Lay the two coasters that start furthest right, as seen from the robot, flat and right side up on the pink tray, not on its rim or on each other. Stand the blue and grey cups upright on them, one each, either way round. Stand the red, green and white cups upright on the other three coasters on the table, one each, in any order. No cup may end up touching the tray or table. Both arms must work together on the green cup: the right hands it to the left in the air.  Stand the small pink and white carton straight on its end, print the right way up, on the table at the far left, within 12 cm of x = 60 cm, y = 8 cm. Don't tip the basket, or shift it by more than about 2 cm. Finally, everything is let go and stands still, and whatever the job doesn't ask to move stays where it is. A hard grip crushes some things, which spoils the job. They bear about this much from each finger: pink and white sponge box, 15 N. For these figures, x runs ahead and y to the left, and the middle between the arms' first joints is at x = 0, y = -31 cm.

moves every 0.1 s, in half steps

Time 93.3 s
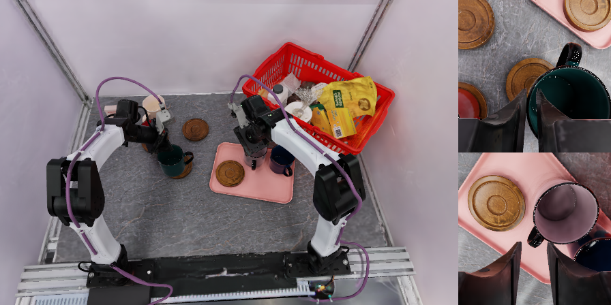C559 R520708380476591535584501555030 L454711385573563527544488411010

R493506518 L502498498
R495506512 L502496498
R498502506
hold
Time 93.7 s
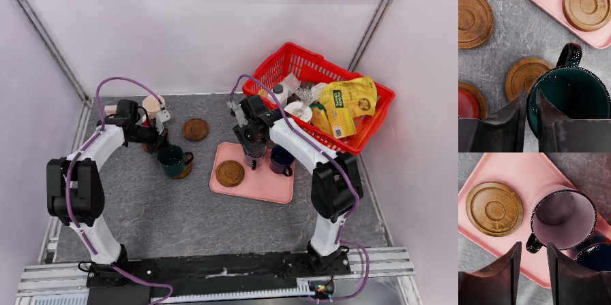C559 R520709381477590536584501554030 L454711384573563527544488411010

hold
hold
hold
hold
hold
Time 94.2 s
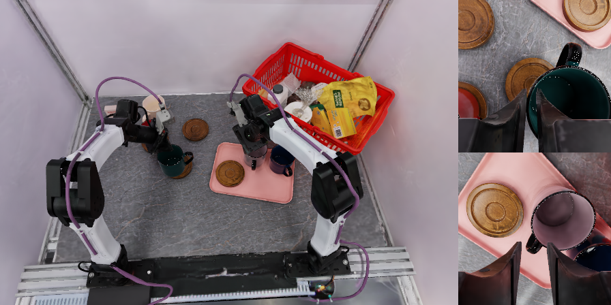C559 R519709382476590536584501554030 L454710384573563527544488411010

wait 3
R498508502 L501502510
R494516506 L503504518
R487540513 L506512536
R483564519 L509520555
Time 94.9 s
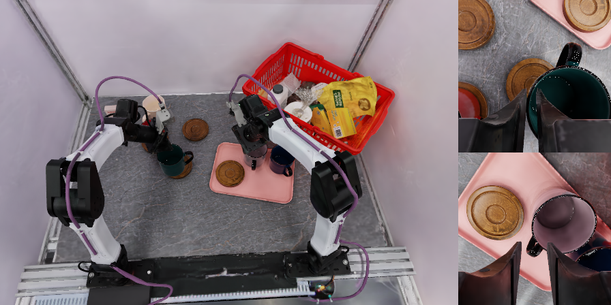C559 R518711383476590537584501554030 L454710386573562528544488411010

R485574519 L507536556
R491576514 L508556544
R498564506 L506554528
R500550502 L505544522
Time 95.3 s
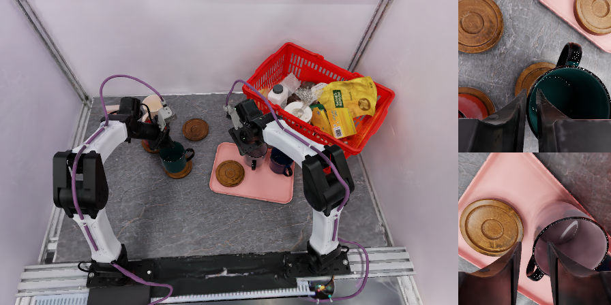C559 R516719386476590537584501554030 L454714390573562527544488411010

R502534498 L505534520
R504528494 L505530516
R507526490 L505532512
R509526488496500496500 L505534510
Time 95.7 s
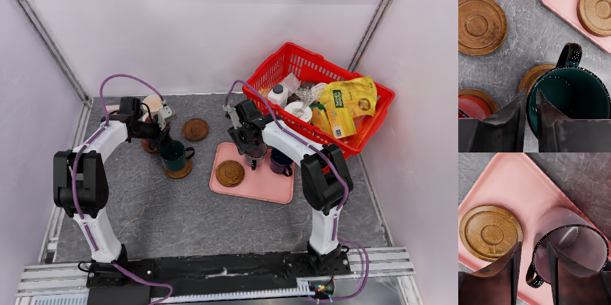C559 R515719387475589538584501554030 L454714391573562529544489411010

R509526486494500496500 L504534508
R509528484494500496500 L506534508
R509522486494500496470 L504530506
R506516492496500496470 L504518504
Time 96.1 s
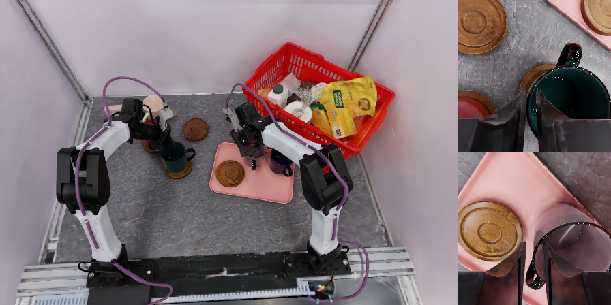C559 R516722386476590537584500554019 L454717392573562528544488411010

R502506498498500498482 L504504502
R502504498 L502496502
R502504498 L500496500
R502504498 L498496500
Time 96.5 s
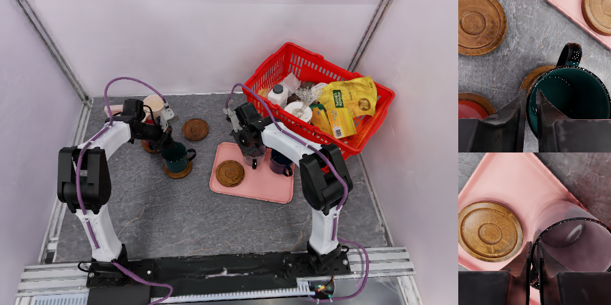C559 R516722386476590537584501554005 L455718392573562527544488411010

R502504498 L498504500
R502504498 L498512500
R502492498 L498518500
R502480500 L498524498
R500454502 L498520498
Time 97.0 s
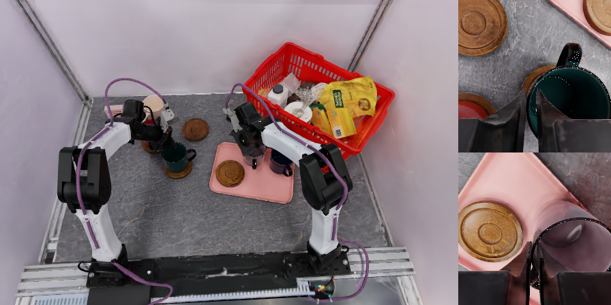C559 R516722386476590536584500554005 L455719392573562528544489411010

R498428504 L498516498
R498412506 L498512498500500502521
R493398512508500502496 L498512498500500502521
R481398509510500505496 L494502496498500502519
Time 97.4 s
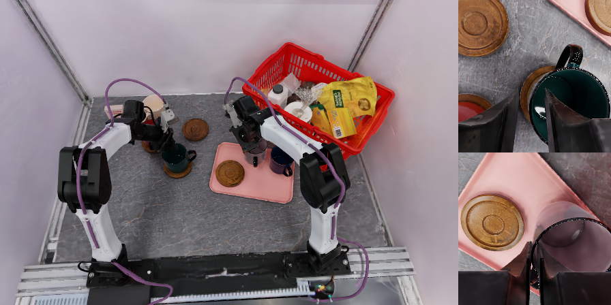C559 R516716385479592532584501554005 L455720393573562529544489411029

R476402501510500505496 L492492492
R472412494510500507496 L487472487
R472422494510500507496 L483452487
R473442489510502507496 L477428489
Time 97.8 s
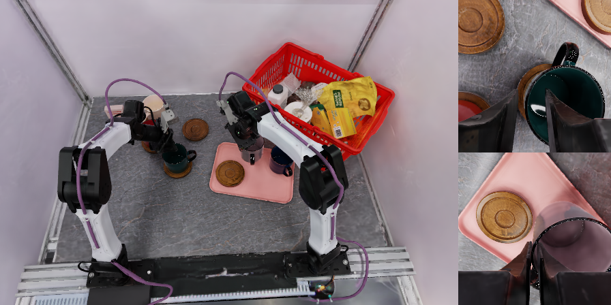C559 R512710383479593531583500556005 L455719392573563526544486411030

R467452484510504507496 L474408491
R447464471512504507496 L474412493
R430474456512504509496 L476424491
R427482450512504509496 L490440495
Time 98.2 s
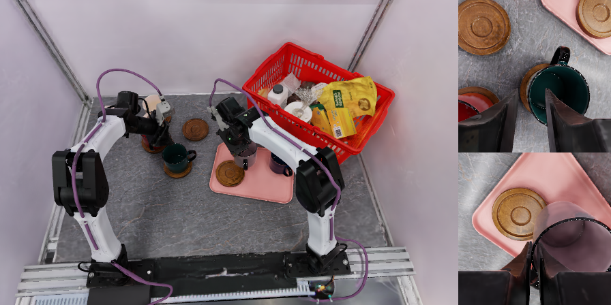C559 R505711376480593530582499558005 L453709392573563528544487411030

R430484454511506511496 L498452500502502502500
R451476479515510513496 L511452515506502506500
R468470502517512513496 L525456527505500510500
R483464517517512513496 L544476546507498520500
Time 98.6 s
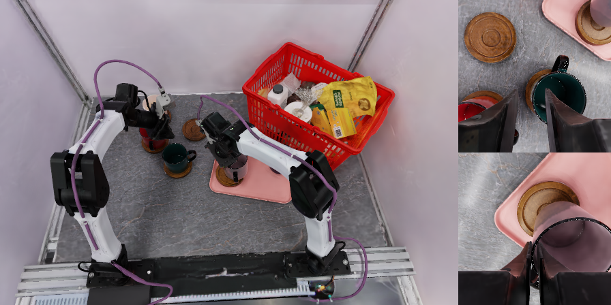C559 R498715368480594529581499558005 L455701396573562530544493410030

R491456522517510511496 L559504561506496528500
R491454522515508513496 L562556569504492538500
R491456518513506511496 L558592573504488546500
R491456516513504511496 L544608567507486546500
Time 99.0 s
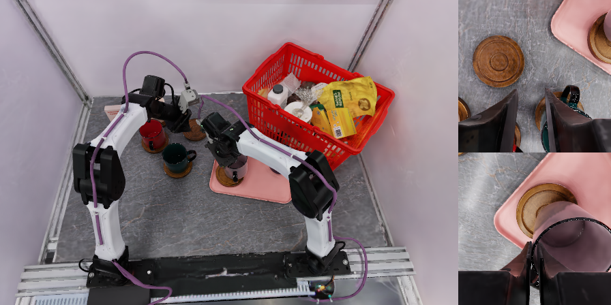C559 R498715369481593530583499556005 L468705403566569530542500409030

R491456516513504511496 L535604564514484543500
R491456516513504511496 L521586553516486535500
R493458514511502511496 L511568551516486529500
R495462510510502509496 L500550542515488521500
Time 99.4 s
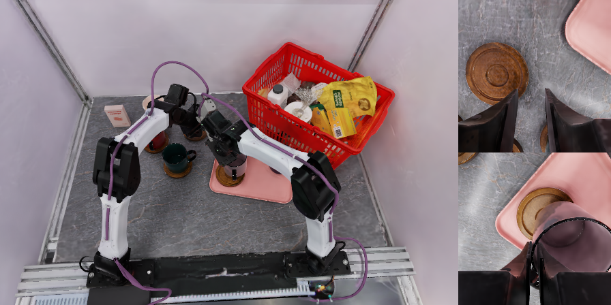C559 R497712370479592534583499555005 L476721408553578534543510410030

R496474506506500506496 L492540534511490515500
R498490504 L487524527507492510500
L485520519506494508500
R498504502 L485522511502496508500
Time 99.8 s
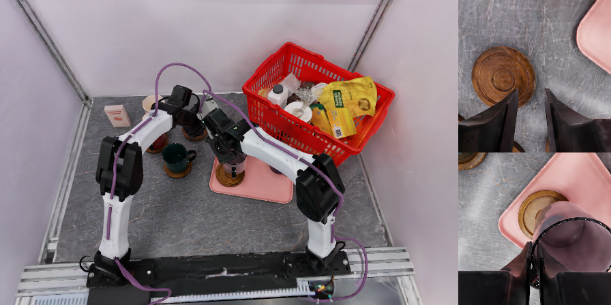C559 R497709371477590536584500555005 L477722411551577538545514412030

R500504502 L485522509502496508500
R500504502 L486522507499496510500
R500504502 L486522507499496510500
R500504502 L486520505500496508500
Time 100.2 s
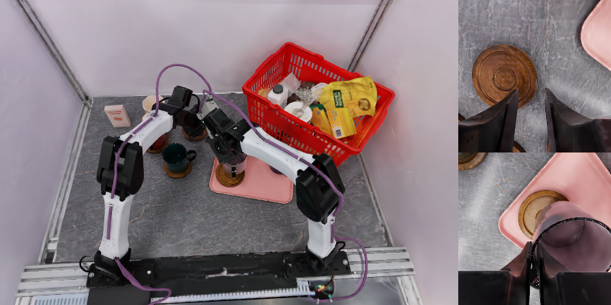C559 R497709371477590536584500555005 L476724411548578539546515412030

R500504502 L490510503
R498504502 L494498504
R498504502 L498494502
R498504500 L500494502
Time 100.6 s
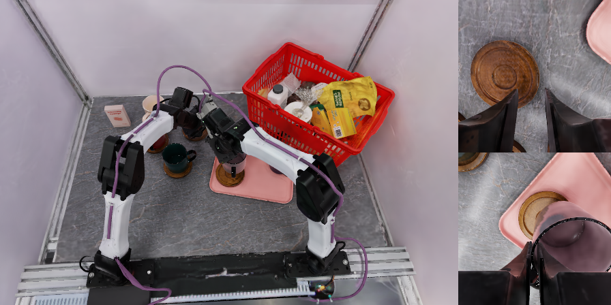C559 R496709371476590537584500555005 L475725412546579539546516413030

R500508498 L500494502
R500510498 L500494500
R500510498 L500494500
R500510498 L500494500
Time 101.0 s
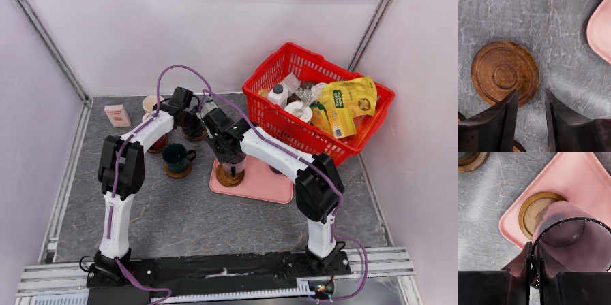C559 R496709371476590536584500555005 L475725412546579539546516413030

R500506496 L500494500
L500496500
L500496500
L500496500
L500496500
L502496498
L502496498
L502496498
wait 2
R498502494
R493504490
R487512481
R479522475 L500496500
R479532475 L500496500
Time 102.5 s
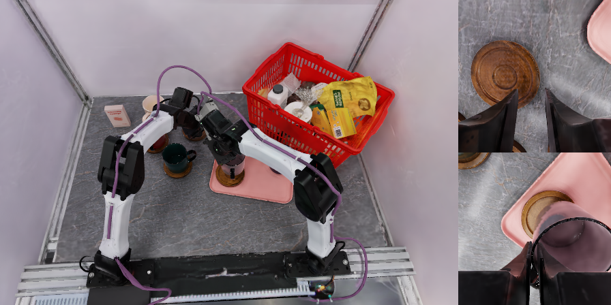C559 R495711370476591535583500556005 L475726412546579539546516413030

R483540481 L500496500
R490534493 L502496500
R496528502504506500496 L502496500
R496520504504506500496 L502494500
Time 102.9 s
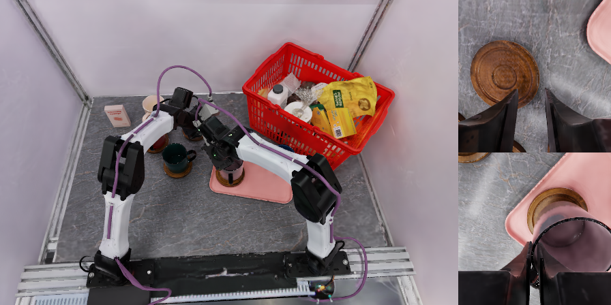C559 R494715367476591534582501557005 L475726412546579539546516413030

R496516504504506500496 L500494500
R498514502504504500496 L500494502
R498514502 L500494500
R500514500 L500496500
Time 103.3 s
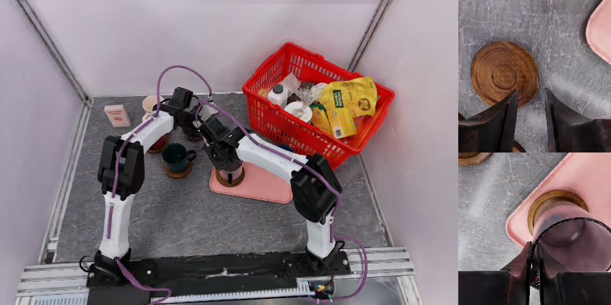C559 R494715367475591535583501556005 L475725412547579539546516413030

R500510500 L500496500
R500508500
R500504500
R498508502
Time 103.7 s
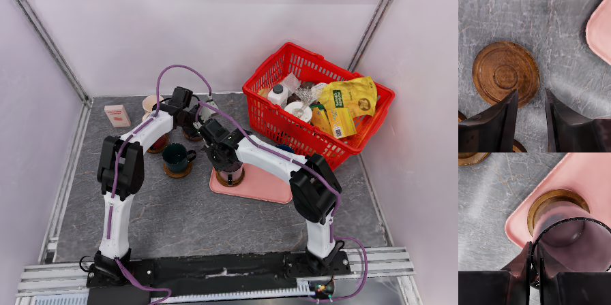C559 R494717367476590535583500555005 L475725412547579540546516413030

R500514502
R500520502
R502524500
R500516500
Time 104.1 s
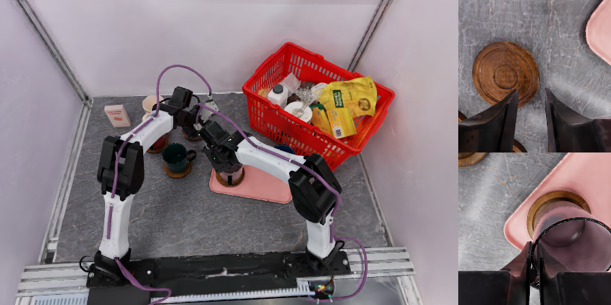C559 R494719367476590536584500555005 L475725412547579540546516413030

R500512502
R500508502500500498526
R500506502500500498526
R500508500498500498522
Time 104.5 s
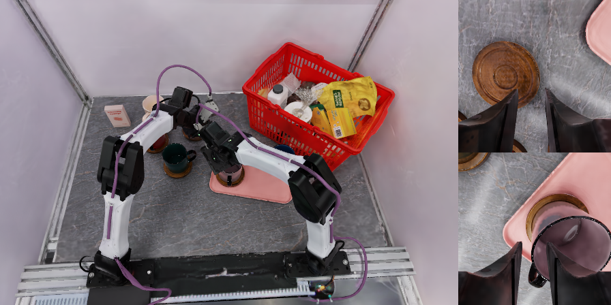C559 R493719368476589538584499555028 L475725412547579540546516413030

R500510494
R502510492
R502510492
R502510492
R502498492
R503486490
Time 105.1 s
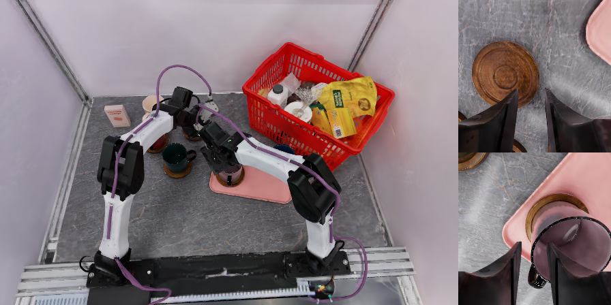C559 R494719368477590538584499554030 L475725412547579540546516413030

R505462490 L502510502
R503440490 L502518502
R503414490 L502536504
R507394486 L502552504
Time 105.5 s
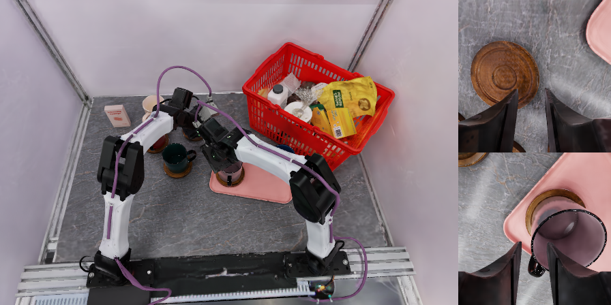C559 R494714368478591536584498555030 L475726412547579540546517413030

R509392482 L502558504
R511396481502500504500 L504562506
R521418481504500504500 L502560506
R527434485504500506500 L502560506
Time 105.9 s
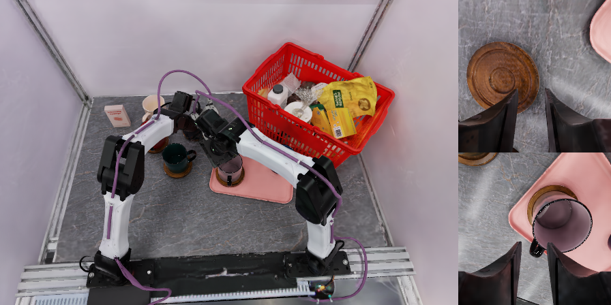C559 R494705367478590536583498555030 L475729412547578541546518413030

R550448495506502506500 L500562504
R572458504506502506500 L500562500494500502500
R614476510 L500558500494500502500
R641488522 L500552498494500502500
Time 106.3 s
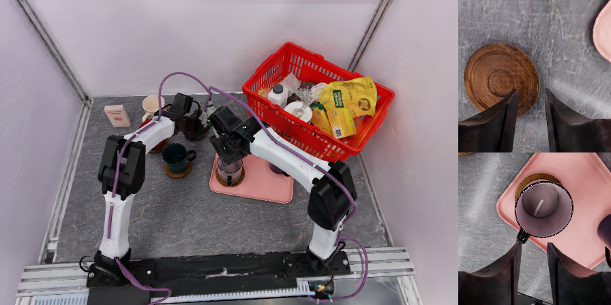C559 R502701366478590537585498553030 L476731412548577542546519413030

R653500528502496504500 L500548498492500504500
R649506530504492504500 L500548496492500504500
R629514527504488506500 L500548496492500504500
R615522522504484506500 L498546496492500504500
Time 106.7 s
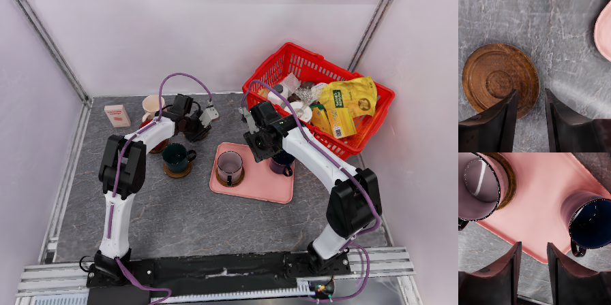C559 R531705371482592536588498548030 L476733412547578541546518413030

R587522519504484506500 L498540498494500502500
R565520520508484506500 L500522500
R535512514508484506500 L500504502
R515506511510486509500 L500504500
